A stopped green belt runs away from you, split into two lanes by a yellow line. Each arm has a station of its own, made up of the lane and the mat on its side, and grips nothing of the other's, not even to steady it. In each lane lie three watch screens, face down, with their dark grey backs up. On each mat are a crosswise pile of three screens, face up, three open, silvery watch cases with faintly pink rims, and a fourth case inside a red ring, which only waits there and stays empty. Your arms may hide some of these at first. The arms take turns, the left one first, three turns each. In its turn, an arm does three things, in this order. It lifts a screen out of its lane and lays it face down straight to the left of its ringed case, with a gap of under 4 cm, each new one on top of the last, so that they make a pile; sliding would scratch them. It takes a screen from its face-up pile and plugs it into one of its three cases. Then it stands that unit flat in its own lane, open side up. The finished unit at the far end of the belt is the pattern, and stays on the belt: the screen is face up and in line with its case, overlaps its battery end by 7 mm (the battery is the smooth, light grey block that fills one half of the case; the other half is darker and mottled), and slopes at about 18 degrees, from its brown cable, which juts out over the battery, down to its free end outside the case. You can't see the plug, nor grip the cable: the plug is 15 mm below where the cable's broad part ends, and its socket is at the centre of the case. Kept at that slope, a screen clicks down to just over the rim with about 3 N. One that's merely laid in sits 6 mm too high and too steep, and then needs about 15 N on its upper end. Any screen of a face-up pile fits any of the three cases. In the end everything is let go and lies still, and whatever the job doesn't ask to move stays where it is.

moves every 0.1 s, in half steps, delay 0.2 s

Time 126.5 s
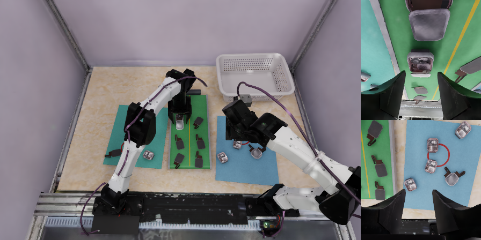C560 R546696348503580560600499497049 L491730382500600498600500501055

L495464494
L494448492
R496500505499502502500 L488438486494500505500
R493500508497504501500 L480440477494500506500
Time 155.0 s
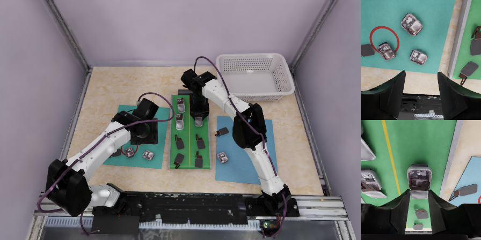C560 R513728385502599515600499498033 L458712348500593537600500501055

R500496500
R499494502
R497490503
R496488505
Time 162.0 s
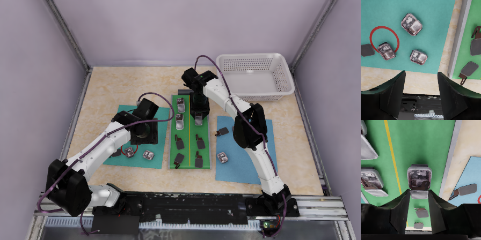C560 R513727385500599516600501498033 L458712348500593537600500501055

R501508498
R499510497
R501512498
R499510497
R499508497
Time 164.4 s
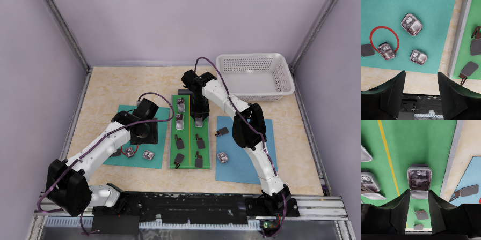C560 R513730385501599514600499497033 L458712348500593537600500501055

hold
hold
R500498500500500500522 L500500500500500500491
R500498500500500500522 L500500500500500500491
R500498500500500500520 L500500500500500500493
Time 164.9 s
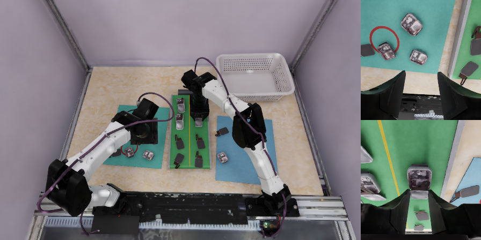C560 R513730385501599514600499497034 L458712348500593537600500501054

hold
R502488501
R502478501
R500454500
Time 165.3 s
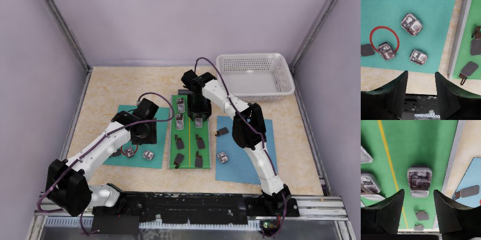C560 R513730385501599514600499497054 L458712348500593537600500501046

R500432500
R507418492 L504500501
R517418478499500497500 L510500501
R544438445500500494500 L537500507501494498500
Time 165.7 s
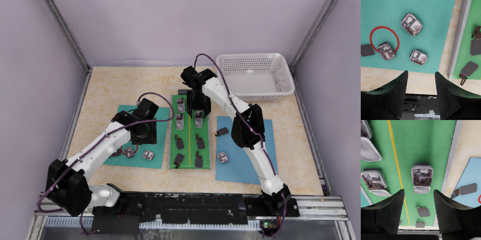C560 R511722388499598518600502497054 L458712348500593537600500501046

R565456418504500493500 L565500514501488498500
R593454391518500497500 L607504525501480496500
R595432398539500508500 L633508531501472496500
R591432409554500515500 L635522532501466496500
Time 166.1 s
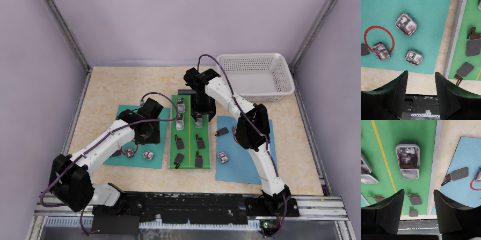C560 R522722372507599507600493497054 L465714350500594535600499502046

R589446417557500513500 L627534529501462496500
R576468430550498509500 L593542523503466499500
R567480439541498504500 L567542519504470499500
R541484469530498503500 L538538514507480498500
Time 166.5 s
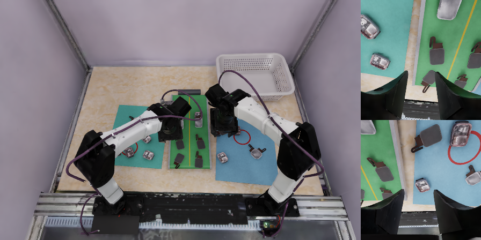C560 R537715354503597523600498496054 L484718353498594533599498512046

R523488488523498501500 L521534513507486498500
R507490504517498499500 L515530511509492497500
R501494509513496498500 L507534504506494500500
R502492507511496499500 L500536500503496503500
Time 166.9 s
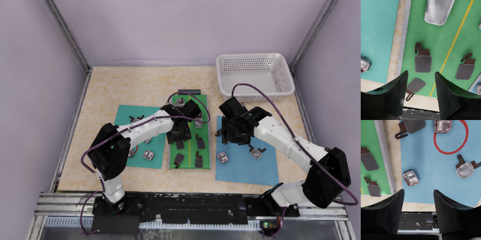C560 R545713347501594535600501495054 L491725356496594533598496521046

R502490507511498499500 L500530500
R503490505509498499500 L502522501
R503490505509498499500 L501516498
R501490504507496498500 L499514497
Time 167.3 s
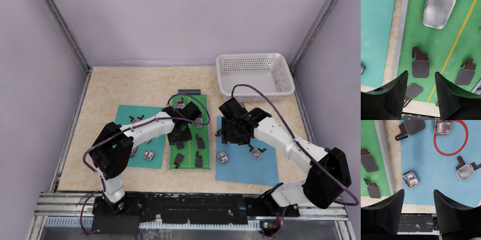C560 R544713347501593536600501495054 L491728356496594533597496522046

R501494503504496499500 L497512497
L495512494503498505500
L495512494503498505500
L495510494
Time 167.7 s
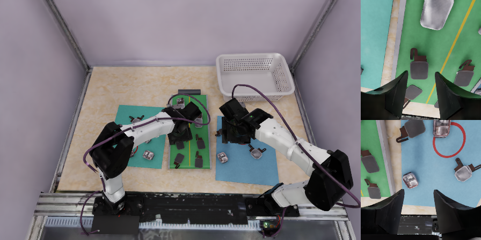C560 R545712348501592539600501497054 L491728356497594534597495522046

L499506497
hold
hold
hold
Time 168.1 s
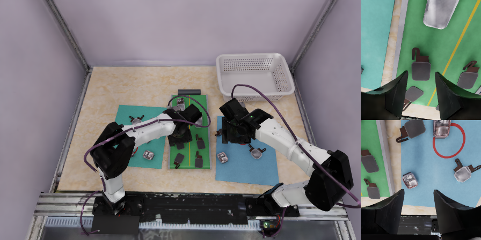C560 R545712348501592539600500497054 L491730355495594534597497523046

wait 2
L501504498497502501500
L501508496497502503500
L501514496494502505500
L499516496494502505500
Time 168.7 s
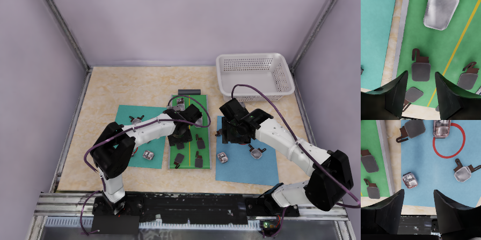C560 R545712348501592539600500497054 L491730356494594534597498523046

L501508498
hold
hold
hold
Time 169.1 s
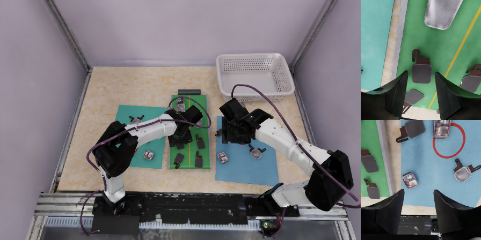C560 R545712348501592539600500497054 L491732355493594533597499523046

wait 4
L500504500497502501473
L500504500497502501473
L501504498497502501480
L501504498497502501487
L501494498497502501487
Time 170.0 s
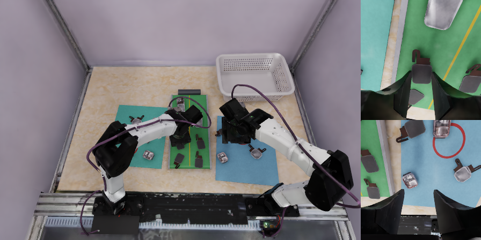C560 R545712348501592539600500497054 L491732355493594533597499523033

L501484498497502501487
L501462498
L501442498
L494430500498496499490
L484428499501492498490
L438444491501466498490
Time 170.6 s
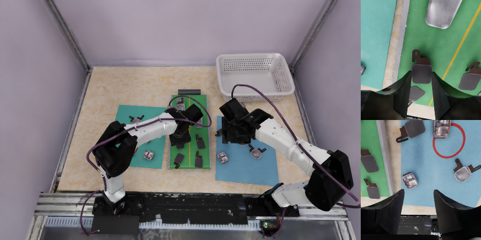C560 R545712348501592539600500497054 L491729355492594533597501523033

L397452489503442497490
L345458485505412497490
L306468484505390497490
L293476479504378499490
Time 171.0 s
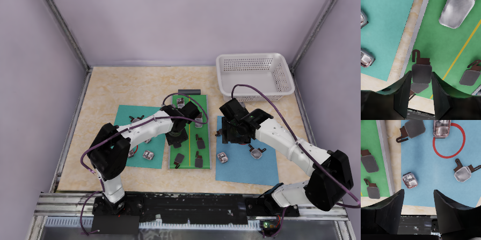C560 R545712348501592539600500497054 L481724353486594530591500541033

L292480475504374499490
L298486470504374499490
L301490467503374499490
L314506465503382499490
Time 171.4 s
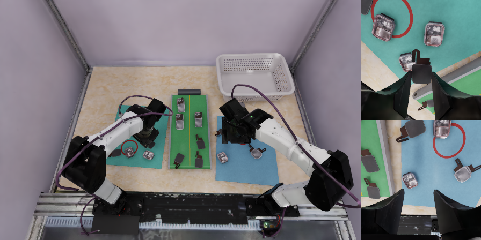C560 R545712348501592539600500497054 L452722352473594520556499583033

L331518464503392499490
L380532469501422498490
L420538481503446499490
L463536497504472499490
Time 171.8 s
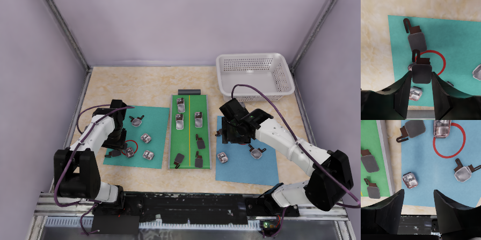C560 R545712348501592539600500497054 L423725347466594501498499600033

L484538503504486499490
L492534504503492499490
L493526502503494499490
L493514502503494499490
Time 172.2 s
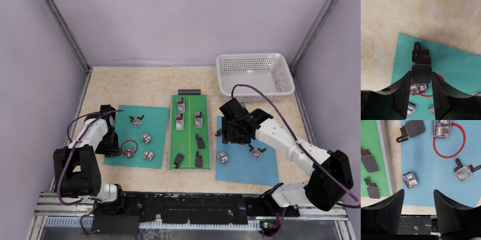C560 R545712348501592539600500497054 L416731346466594496482498598033

L494506500
L494502498
L494502494
L494502492
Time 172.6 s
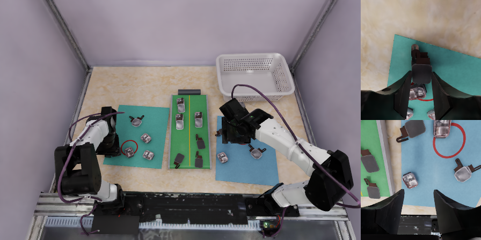C560 R545712348501592539600500497054 L416734347466594498482496598033

L496500492
L500500494
L501500496
hold
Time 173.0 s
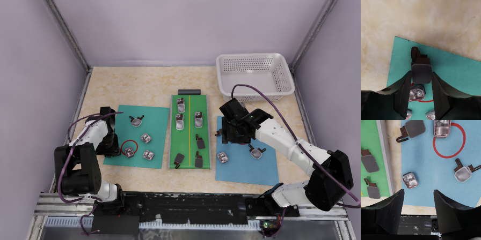C560 R545712348501592539600500497054 L415734347466594497480496598033

L503506499496500499490
L503512497
L503516497494500498490
L504512501
L503508503
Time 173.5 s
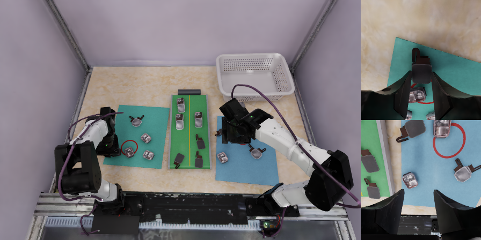C560 R545712348501592539600500497054 L415735346466594495479498598033

L503504505
L503500505
L503500505
L503500505
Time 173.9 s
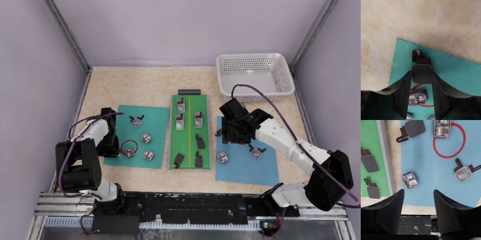C560 R545712348501592539600500497054 L415736346466594493479500598033

L503500503
L503500503
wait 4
L503500499498500499514
L500498500498500499514
L500498500500500500512
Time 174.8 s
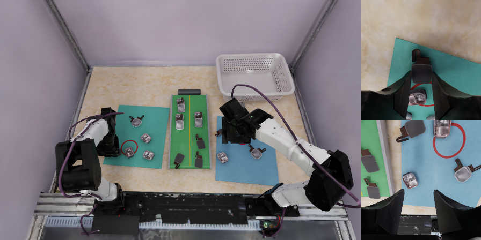C560 R545712348501592539600500497054 L415736346466594493479499598033

hold
L499490502
L499480502
L499460502
L499440502
L503430511503504499500
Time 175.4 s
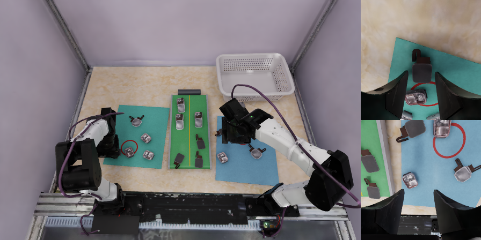C560 R545712348501592539600500497054 L415736345467594492479501598046

L503428516503506497500
L519448541499522489500
L531468568497538482500
L551484612494560471500
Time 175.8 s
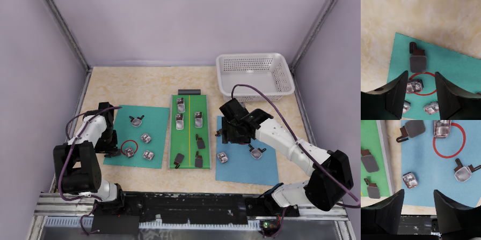C560 R545712348501592539600500497054 L415728348467594495479498598046

L569498643492578464500
L580502659494590458500
L584502660497594457500
L574508626497584461500
